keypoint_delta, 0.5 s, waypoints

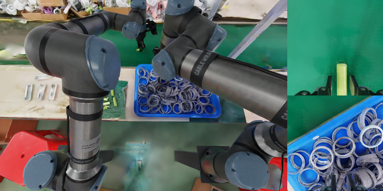R 103 571 384, 0 100 0, 86 0 -51, 19. L -21 735 628, 0 100 1, 33 0 -94, 29. Camera 747, 0 93 36, 100 0 0

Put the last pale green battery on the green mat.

R500500500496500502504500498 L500480498490500526509500471
